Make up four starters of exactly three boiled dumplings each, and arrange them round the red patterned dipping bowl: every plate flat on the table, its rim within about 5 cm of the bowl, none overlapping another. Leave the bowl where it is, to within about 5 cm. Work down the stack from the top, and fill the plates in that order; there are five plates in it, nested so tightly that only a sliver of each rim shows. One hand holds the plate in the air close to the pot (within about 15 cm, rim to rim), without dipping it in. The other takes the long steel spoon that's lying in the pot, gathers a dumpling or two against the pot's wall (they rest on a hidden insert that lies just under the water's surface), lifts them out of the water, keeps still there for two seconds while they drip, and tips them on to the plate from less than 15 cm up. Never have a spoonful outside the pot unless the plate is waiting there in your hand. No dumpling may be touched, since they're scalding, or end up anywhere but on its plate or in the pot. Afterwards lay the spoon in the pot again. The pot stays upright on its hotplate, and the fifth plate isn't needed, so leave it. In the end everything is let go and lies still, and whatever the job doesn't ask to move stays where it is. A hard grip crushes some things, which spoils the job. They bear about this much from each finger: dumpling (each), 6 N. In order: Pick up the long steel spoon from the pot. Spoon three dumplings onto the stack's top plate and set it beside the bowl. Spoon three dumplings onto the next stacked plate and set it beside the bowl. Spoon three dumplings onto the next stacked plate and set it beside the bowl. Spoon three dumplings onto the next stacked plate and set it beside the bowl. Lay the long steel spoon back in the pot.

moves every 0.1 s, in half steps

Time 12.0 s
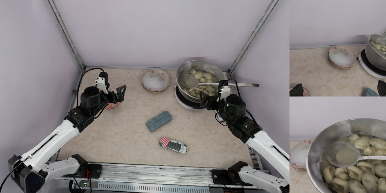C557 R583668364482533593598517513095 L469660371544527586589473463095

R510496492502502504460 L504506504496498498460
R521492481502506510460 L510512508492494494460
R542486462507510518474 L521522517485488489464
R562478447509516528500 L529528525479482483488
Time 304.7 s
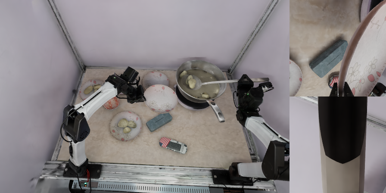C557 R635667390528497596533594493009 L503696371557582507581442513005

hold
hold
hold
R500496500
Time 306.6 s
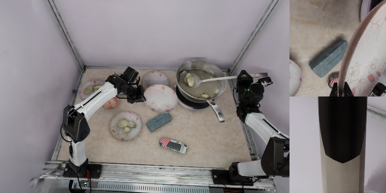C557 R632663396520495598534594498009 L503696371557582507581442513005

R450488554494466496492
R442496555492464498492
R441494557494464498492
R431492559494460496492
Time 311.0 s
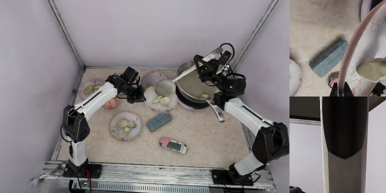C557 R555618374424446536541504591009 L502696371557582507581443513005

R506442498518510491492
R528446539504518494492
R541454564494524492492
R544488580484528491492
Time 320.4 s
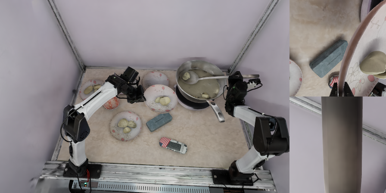C557 R636677405542497591537592486009 L502696371557582507581443513005

R507458488508484508492
R497460486506486506492
R487464489506486506492
R484470491508488506492
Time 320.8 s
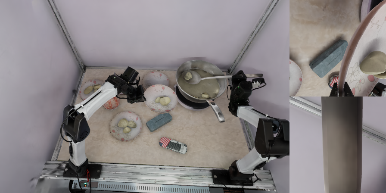C557 R638675404540497592537592487009 L502696371557582507581443513005

R486476493506490506492
R488476493508492506492
R490474490508494506492
R492474490508494506492
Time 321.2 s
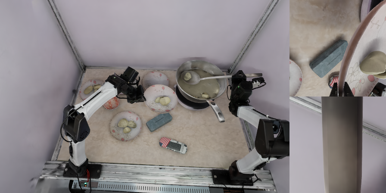C557 R637674404538497593536593488009 L502696371557582507581443513005

R494480492506496504492
R496494494
R498508500
R500516502
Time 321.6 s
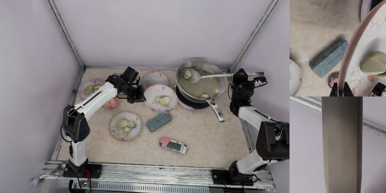C557 R637670403536494593535594493009 L502696371557582507581443513005

R502516500
R502516500
R502514500
R500510502
R500506502
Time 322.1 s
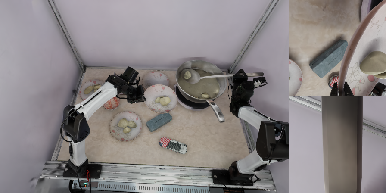C557 R637671403536495593535593492009 L502696371557582507581443513005

R500506502
R502506502
R500506502
R500506502
R502506502
R502506502
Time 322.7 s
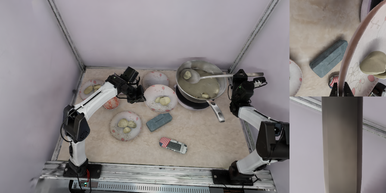C557 R637671403536495593535593492009 L502696371557582507581443513005

R500506502
R500504502
hold
hold
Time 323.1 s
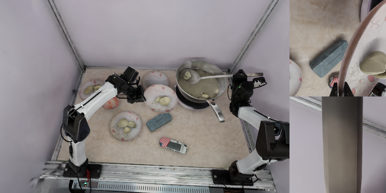C557 R637672403536496593535593491009 L502696371557582507581443513005

hold
hold
hold
hold
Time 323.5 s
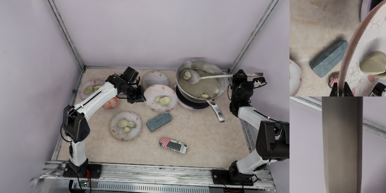C557 R637672403536496593535593491009 L502696371557582507581443513005

hold
hold
hold
hold
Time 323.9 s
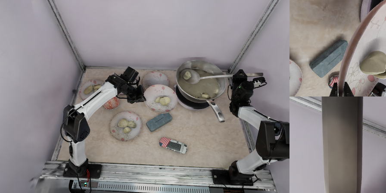C557 R637672403536496593535593491009 L502696371557582507581443513005

hold
hold
hold
hold
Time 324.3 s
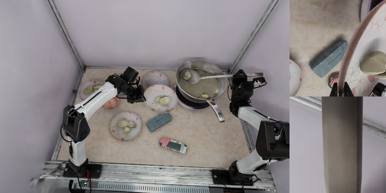C557 R637672403536496593535593491009 L502696371557582507581443513005

hold
hold
R498488502
R498478504
R491458512500492500492
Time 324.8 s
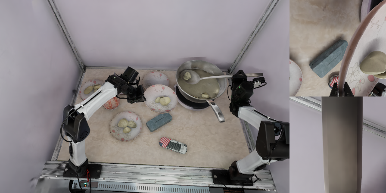C557 R637673403536497593535593489009 L502696371557582507581443513005

R485432521502488500492
R466422538504476502492
R448426550506466502492
R454450538504470502492
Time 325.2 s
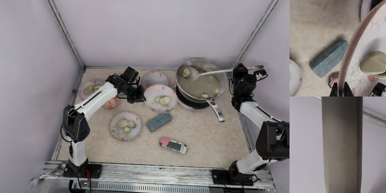C557 R633663409528495596536593494009 L502696371557582507581443513005

R442472547500466502492
R432492553496462502492
R432492555498462502492
R422484554500460502492
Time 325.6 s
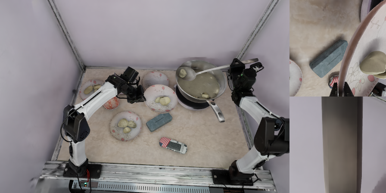C557 R627663416514497599537593497009 L502696371557582507581443513005

R410476550504460500492
R406470546506460500492
R400468545508460498492
R400474541506460496492
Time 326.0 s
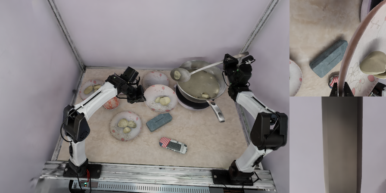C557 R616661423497496600537593505009 L502696371557582507581443513005

R402474541508462494492
R398474537508462492492
R393474535508462490492
R391474533508462490492
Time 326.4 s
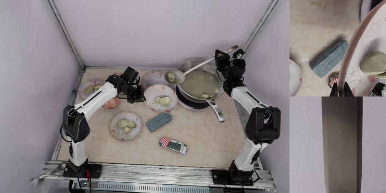C557 R603659430480493598538591514009 L502696371557582507581443513005

R419476520506470492492
R417478516506470494492
R415480516506470492492
R401474523508468492492
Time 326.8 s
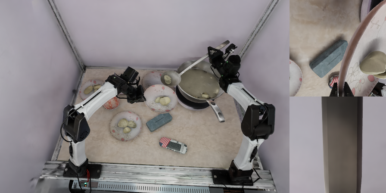C557 R592656434467492594539589522009 L502696371557582507581443513005

R415480516506474494492
R412472502512474489492
R414458492517476485492
R427428471531482481492
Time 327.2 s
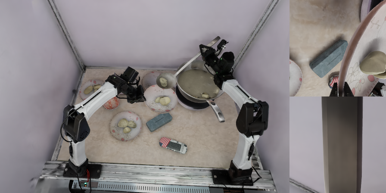C557 R580654435455489589540586531009 L502696371557582507581443513005

R436408453541486478492
R447400432549492478492
R458382416557496477492
R461370398561498479492
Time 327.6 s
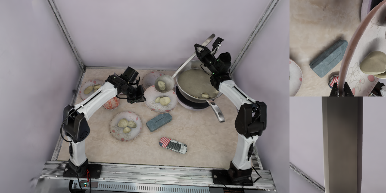C557 R572649431449482584547576545009 L502696371557582507581443513005

R472376411553498486492
R470378407555498483492
R470392405553498486492
R467406397553500482492
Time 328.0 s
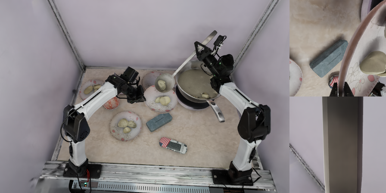C557 R568638421446469578552561560009 L502696371557582507581443513005

R470416405547500486492
R469412399549500486492
R471410393551500488492
R475420401545500488492
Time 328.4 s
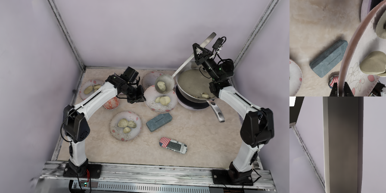C557 R563633411442461572555546569009 L502696371557582507581443513005

R471422395547500488492
R469424391547500488492
R471432393545500488492
R467434387547500488492
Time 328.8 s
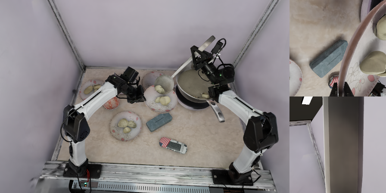C557 R558627400438454564557530577009 L502696371557582507581443513005

R469436385549502488492
R473444393545502488492
R473444391547502488492
R473442391549502486492
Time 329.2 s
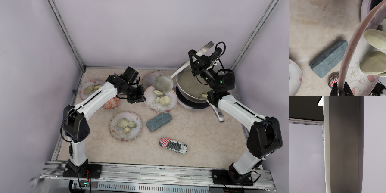C557 R552623387434448554557512581009 L502696371557582507581443513005

R489432424540504488492
R502420460530504493492
R528420503512514499492
R543422530498520502492
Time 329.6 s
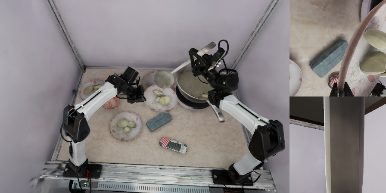C557 R551613381433443547557499582009 L502696371557582507581443513005

R562452551482532505492
R575478565470542505492
R583492564464548508492
R589486556466552508492
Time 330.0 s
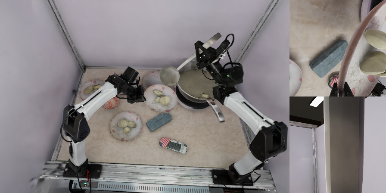C557 R559613391441450563569510572009 L502696371557582507581443513005

R596474548470554509492
R602468541472554509492
R606470541472554509492
R608478541472554509492
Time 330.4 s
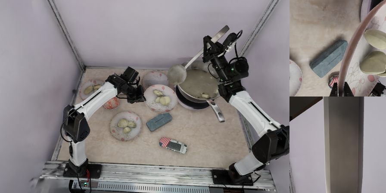C557 R570612399459459581582522552009 L502696371557582507581443513005

R608484541470554509492
R608488539470554507492
R606492535470552507492
R600500536472548505492
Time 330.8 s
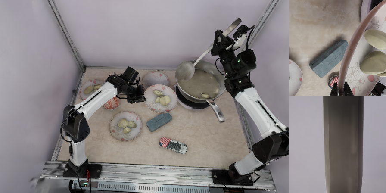C557 R584609405480469593591530529009 L502696371557582507581443513005

R580512532474540505492
R566524535474534503492
R553530532476528503492
R549522526480524503492
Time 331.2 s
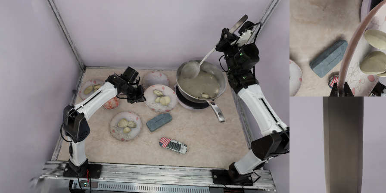C557 R592611409495479598593534512009 L502696371557582507581443513005

R547512518484522503492
R543504512488518503492
R532498507492514504492
R530500507492514504492
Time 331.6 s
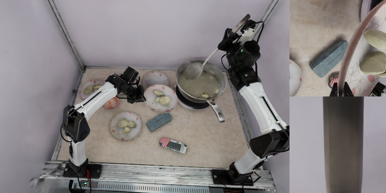C557 R597613411502484599594534504009 L502696371557582507581443513005

R528500509494512504492
R528500509494512504492
R528500507494512504492
R524498505496510504492
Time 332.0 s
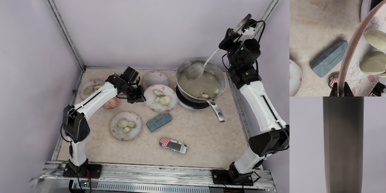C557 R599614413506488599594534499009 L502696371557582507581443513005

R518494501498508504492
R514492499500506504492
R512492499500504504492
R512490499502504504492
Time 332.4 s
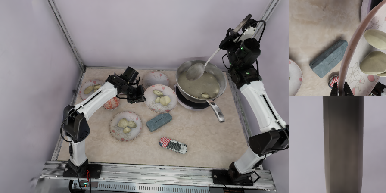C557 R600614413507489599594534497009 L502696371557582507581443513005

R512490499502504504492
R510492500
R506494498
hold
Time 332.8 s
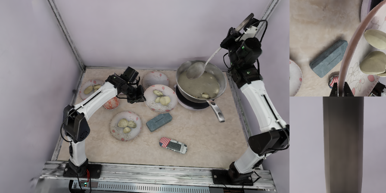C557 R601613413509488599593536496009 L502696371557582507581443513005

hold
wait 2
R508506500500500504492 L490502496502494500496
R516512497500500508492 L480504493502490500496
R538534496501502518492 L455508482502476500496
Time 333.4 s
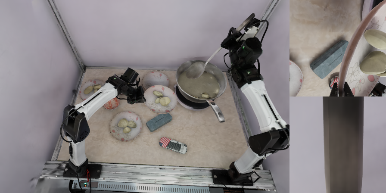C557 R603613413510488599592538495009 L502699370557582507581443514005

R554554494503502528492 L431500471504464500496
R544544490503500524492 L441482481508468498496
R543528480511498528492 L440470493512464493496
R541508470519496531492 L444472505514460493496
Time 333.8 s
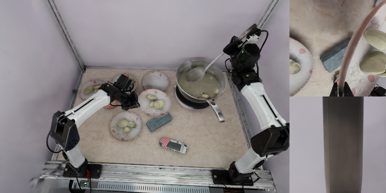C557 R611627415516495599587547488009 L493700365555582513579443524005

R542510464522496535492 L436490499512458495496
R549522468520498537492 L425500489508454500496
R547528470520498539492 L424500491508452498496
R541532472520496537492 L428498495510452498496
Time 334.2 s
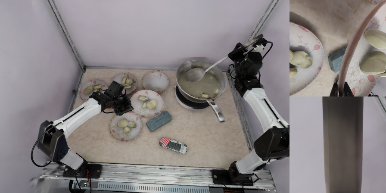C557 R621636413521496598578561487009 L483702360552582522574443537005

R537538474518496537492 L426496497512452497496
R535538474520496539492 L426496499512452497496
R531538473520496537492 L426498499512452497496
R529540473522496539492 L424500499510450500496
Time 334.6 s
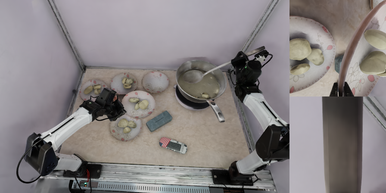C557 R628649412524498597565574485009 L473702356548581533565442549005

R527542473522496537492 L422502500510450500496
R525542473522498537492 L422504500512450501496
R521546475522498537492 L420506500512450501496
R519552477520498537492 L418506500512450501496
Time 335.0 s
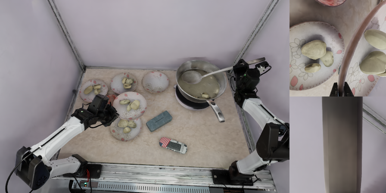C557 R634660409527499596551585487009 L463704351542581542556441559005

R517560481520498537492 L418506500510448502496
R513570485518498537492 L412508498510446502496
R512584489516498535492 L408510496510444504496
R506582492511496532492 L412514494508448504496
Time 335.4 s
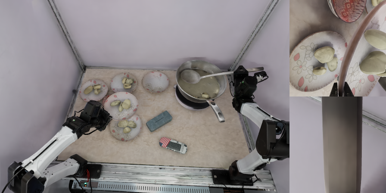C557 R637671407529499596536593490009 L453704348536578551542438566005

R504578492511496526492 L403518490506446506496
R500568492511496520492 L397522485504442508496
R498548492513496513492 L407522488502448508496
R494544492508496508492 L403522482502446510496
